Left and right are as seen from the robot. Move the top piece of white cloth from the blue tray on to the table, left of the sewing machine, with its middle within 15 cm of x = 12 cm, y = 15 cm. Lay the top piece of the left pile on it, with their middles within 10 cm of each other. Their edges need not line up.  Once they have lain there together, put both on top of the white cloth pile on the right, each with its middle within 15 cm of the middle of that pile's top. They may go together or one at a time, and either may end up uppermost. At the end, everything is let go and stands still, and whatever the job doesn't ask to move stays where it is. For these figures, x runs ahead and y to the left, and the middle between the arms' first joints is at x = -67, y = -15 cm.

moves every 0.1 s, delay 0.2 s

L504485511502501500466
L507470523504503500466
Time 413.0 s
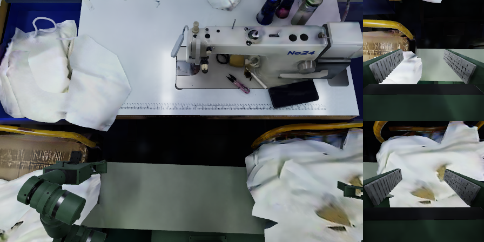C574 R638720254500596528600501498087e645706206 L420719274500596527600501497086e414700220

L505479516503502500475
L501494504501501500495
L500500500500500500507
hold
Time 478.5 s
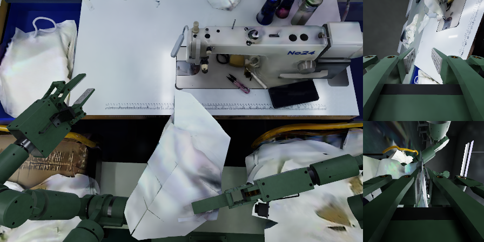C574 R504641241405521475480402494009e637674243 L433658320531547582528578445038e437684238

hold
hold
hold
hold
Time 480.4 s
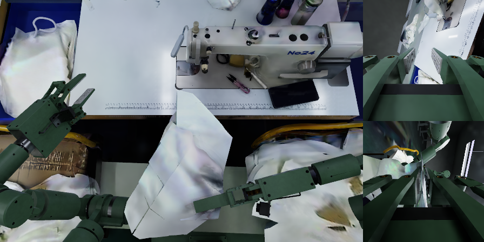C574 R507643242406523475478403495009e641675242 L433658320531547582528578445038e437684238

R591538521496499493492e557509475
R606533509497498494492e563507467
R614525495498496496492e564502460
R614515481500494498492e560496456
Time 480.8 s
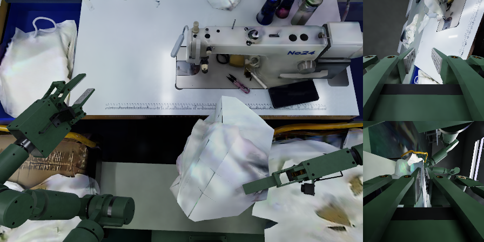C574 R541658250409532472467406498009e660678233 L433658320531547582528578445038e437684238

R608506470503493500492e554492454
R595498464505493502492e546489455
R578494464505494502492e537487460
R557494470505495502492e526488470
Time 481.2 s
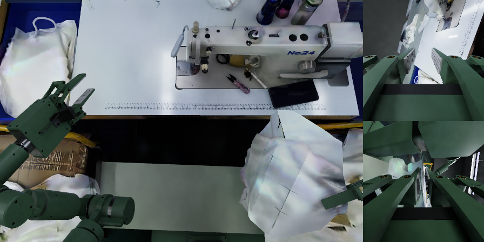C574 R589663239414534463466406492009e684676215 L433658320531547582528578445038e437684238

R533496482503497501492e514492482
R512498494e505496494
R502499499
hold
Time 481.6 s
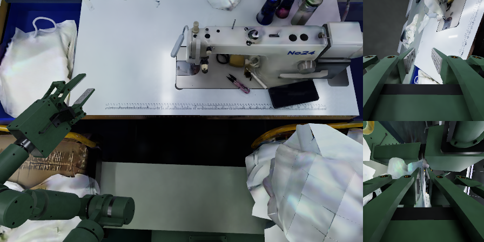C574 R609661228415535460469406485009e694673204 L433658320531547582528578445038e437684238

hold
hold
hold
hold
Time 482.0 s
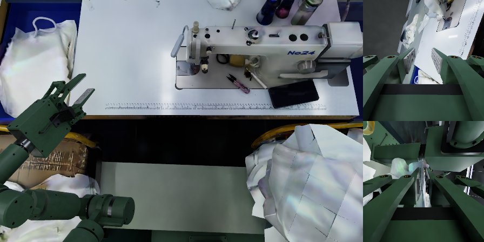C574 R609661228415535460469406485009e694672204 L433658320531547582528578445038e437684238

R500501502e500500500
R503506508501501500492e501499499
R507512515502502500492e502499497
R511519520503503500492e502499496
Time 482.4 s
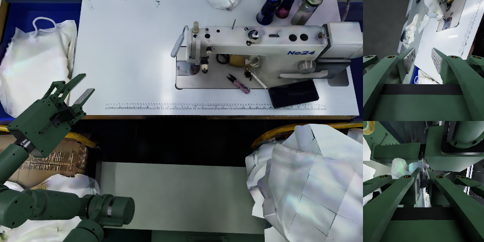C574 R610662229415535460469406485009e694672204 L433658320531547582528578445038e437684238

R515526524503505499492e503498495
R519532527503505498492e504497494
R524538527504505498492e504496495
R530545525504505497492e504496493
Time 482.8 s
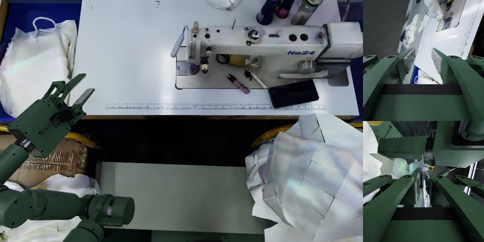C574 R615671238413537467467407482009e695671202 L433658320531547582528578445038e437684238

R536551521503505495492e505496493
R542554516503504493492e505495494
R546556509503503492492e505495494
R550556501502502492492e505495493
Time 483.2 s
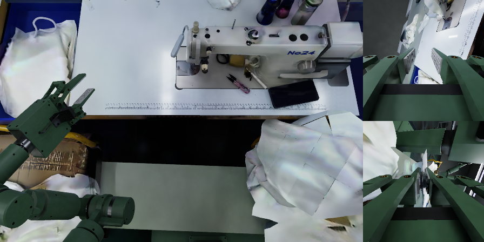C574 R629692249414544475460411478009e697670199 L433658320531547582528578445038e437684238

R553555492501501492492e505495493
R554552485501500492492e504495492
R553547478500499492492e504495493
R551541473499499492492e504496493
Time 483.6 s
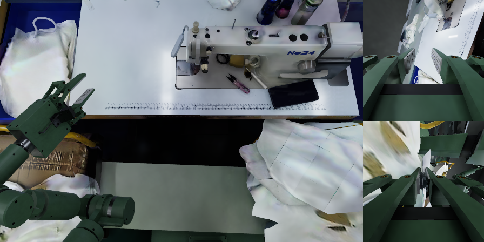C574 R655719247420557479449418474009e699667196 L433658320531547582528578445038e437684238

R548534470498498492492e503496493
R543528469498497493492e503496495
R536522471498498495492e503497495
R529516475498498496492e502497496
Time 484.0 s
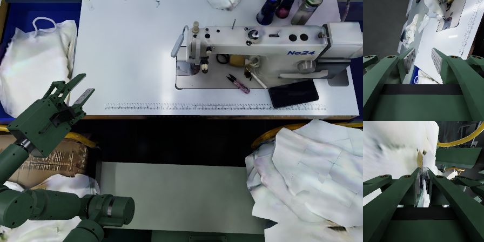C574 R675734234428565475441424473009e701665194 L433658320531547582528578445038e437684238

R521510481498498497492e501498498
R512505488e501499498
R504502496e501500498
hold
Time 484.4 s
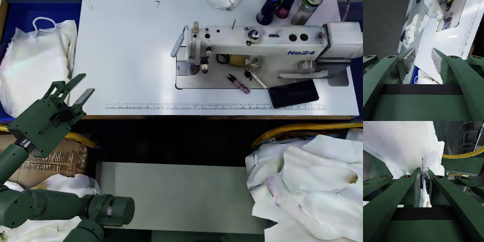C574 R684739226432567472438426474009e701664193 L433658320531547582528578445038e437684238

hold
hold
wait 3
R500500500500500500530
R500500500500500500530
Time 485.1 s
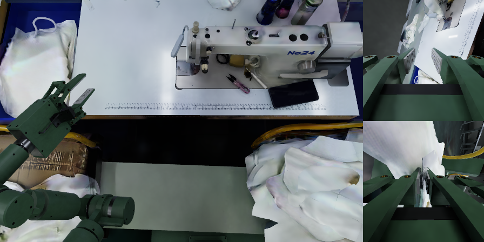C574 R685739225432567472438426474009e701664193 L433658320531547582528578445038e437684238

R500500500500500500526
R500500500500500500507
hold
hold
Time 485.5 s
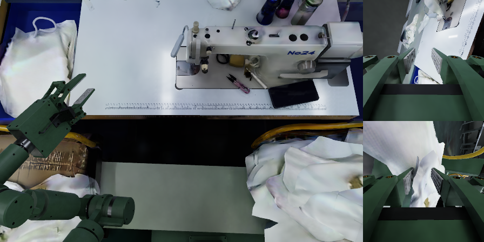C574 R685739225432567472438426474038e701664193 L433658320531547582528578445038e437684238

hold
R512486505
R524472510
R522461511501504499500
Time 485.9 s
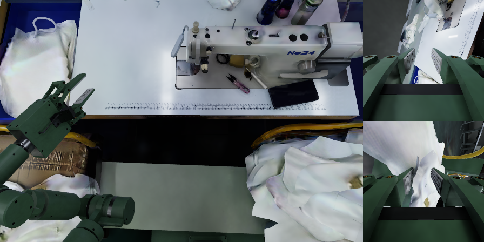C574 R686738226432567471438426474038e702664193 L433658320531547582528578445038e437684238

R516455509502506498500
R509453502502508497500
R503452499502510496500
R502473497501505497500
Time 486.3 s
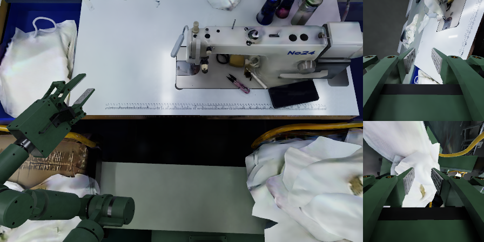C574 R693718229431569478434428478038e703657195 L433658320531547582528578445038e437684238

R501494498
hold
hold
hold
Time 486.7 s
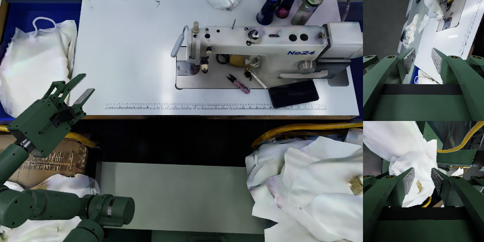C574 R694711228432571482431430481038e706653188 L433658320531547582528578445038e437684238

hold
hold
hold
hold
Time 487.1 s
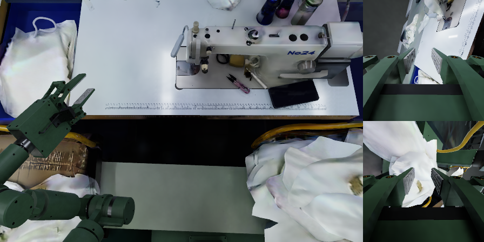C574 R694711228432571482431430481038e706653188 L433658320531547582528578445038e437684238

hold
hold
hold
hold
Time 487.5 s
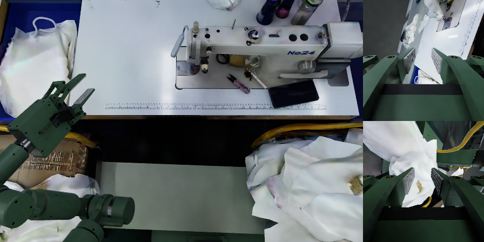C574 R694711228432571482431430481038e706653188 L433658320531547582528578445038e437684238

hold
hold
hold
hold
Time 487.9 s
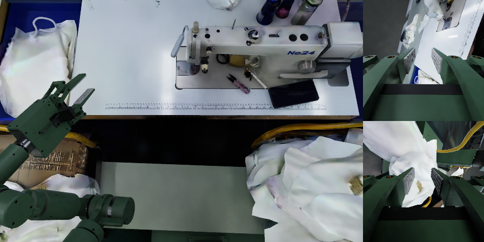C574 R694711228432571482431430481038e706653188 L433658320531547582528578445038e437684238

done
